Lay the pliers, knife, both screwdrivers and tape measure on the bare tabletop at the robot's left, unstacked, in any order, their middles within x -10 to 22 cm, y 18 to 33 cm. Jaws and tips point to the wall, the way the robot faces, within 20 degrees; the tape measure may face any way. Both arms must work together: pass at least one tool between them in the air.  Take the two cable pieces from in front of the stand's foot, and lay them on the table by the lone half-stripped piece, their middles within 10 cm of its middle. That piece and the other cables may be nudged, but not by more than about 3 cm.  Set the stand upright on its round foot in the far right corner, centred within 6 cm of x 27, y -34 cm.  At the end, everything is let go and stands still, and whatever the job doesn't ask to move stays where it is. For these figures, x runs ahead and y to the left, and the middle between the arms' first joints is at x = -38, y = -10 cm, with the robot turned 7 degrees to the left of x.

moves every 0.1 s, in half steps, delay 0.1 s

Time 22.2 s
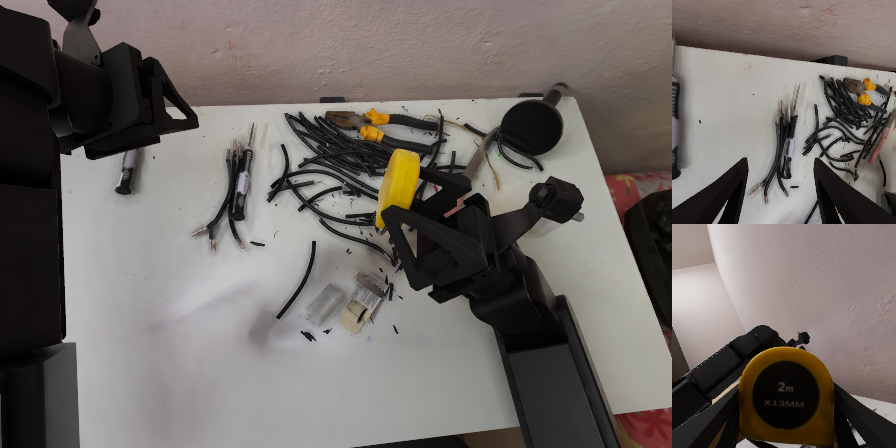C569 R516574286421455542522542588062e576596197 L468592309551581530582444510053e443575218

L572460452480496452517
L584452453481494442512
L600448454483494436516
L606446455483494436511
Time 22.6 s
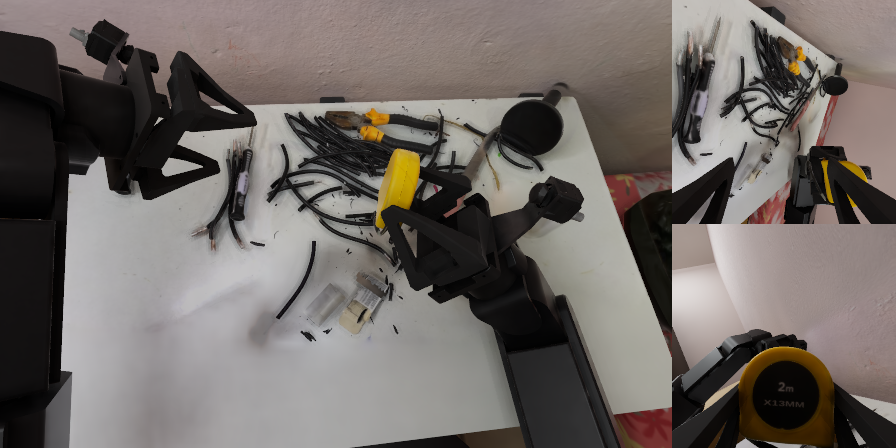C569 R516574286421455542522542588062e576596197 L484584300579557523551418528074e442577214

L598452458483494438515e561540471
L583454465487492443510e559536469
L567472471492494471505
L570478474501500488500
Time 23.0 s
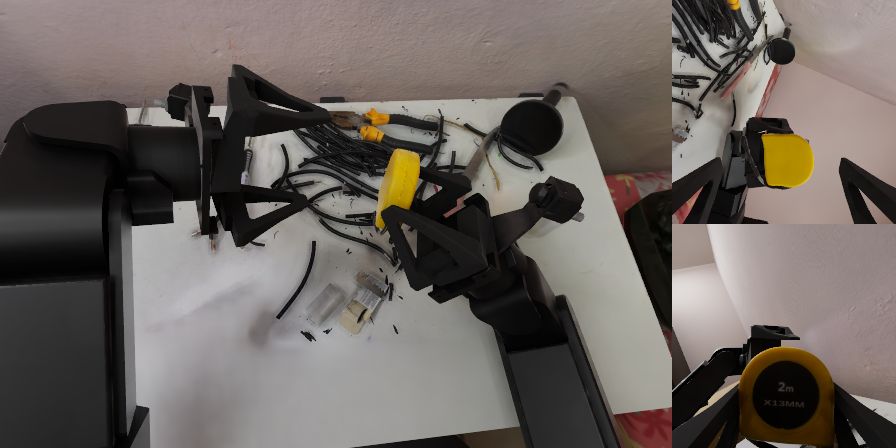C569 R516574286421455542522542588062e576596197 L502577292595524522513410542090e454584209

L568478482506502499500
L562486483e502502496
L551492484e488500497
L534502481502504504500
